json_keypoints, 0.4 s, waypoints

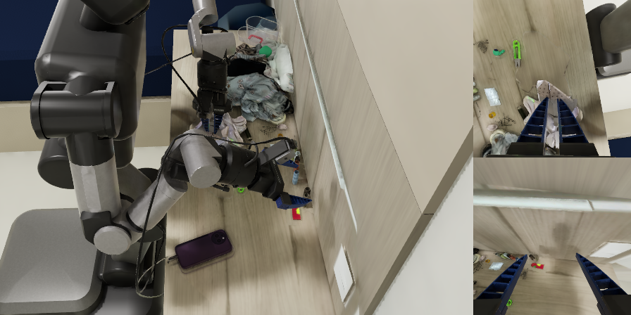R 444 -216 261, 83 13 -54, 15 -99 -1, 102. L 235 131 95, -5 -31 -95, -98 19 -1, 16. Camera 255 -863 1149, 4 64 -77, 100 -6 0
{"right": {"points": [344.5, -232.3, 325.5, 434.8, -155.9, 261.0, 453.6, -276.6, 260.1]}, "left": {"points": [241.6, 167.8, 208.6, 217.3, 134.1, 94.5, 252.7, 127.1, 94.8]}}

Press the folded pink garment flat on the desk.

{"left": {"points": [244.0, 159.2, 191.2, 219.7, 125.5, 77.2, 255.3, 118.6, 77.4]}}
